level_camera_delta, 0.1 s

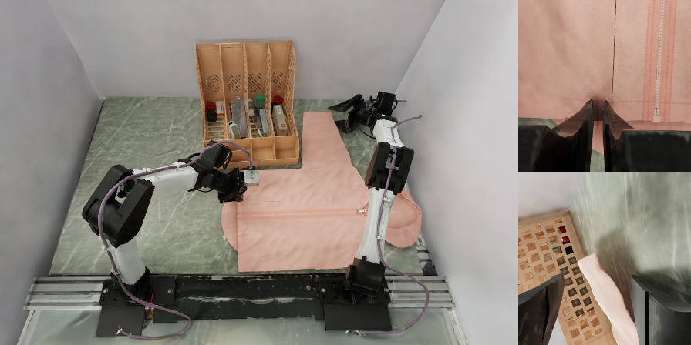R 319 910 814, -59 44 67, 32 90 -31, 64. L -28 910 455, 72 69 5, 7 -1 -100, 7. Camera 947, 3 86 52, 100 -3 0

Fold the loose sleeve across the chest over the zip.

R484506490493498501502 L500500500500500500493
